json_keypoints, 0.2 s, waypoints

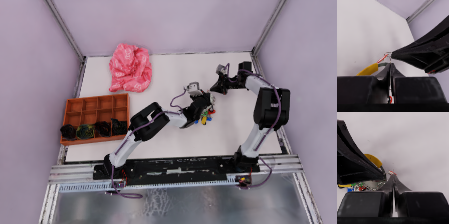R 403 -216 96, 30 85 -44, 94 -34 -3, 2. L 377 -192 88, 90 -41 -13, -24 -72 65, 2. Camera -177 47 947, 47 -2 -89, -5 -100 0
{"right": {"points": [367.5, -318.0, 148.7, 392.7, -212.3, 96.6, 413.3, -219.7, 96.0]}, "left": {"points": [268.3, -142.9, 103.6, 373.9, -200.3, 95.3, 379.1, -184.4, 81.0]}}

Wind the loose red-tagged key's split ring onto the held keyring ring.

{"right": {"points": [367.2, -317.5, 150.7, 394.0, -212.5, 98.3, 412.7, -219.4, 98.0]}, "left": {"points": [268.3, -142.9, 103.6, 374.1, -199.6, 94.6, 378.9, -185.1, 81.7]}}
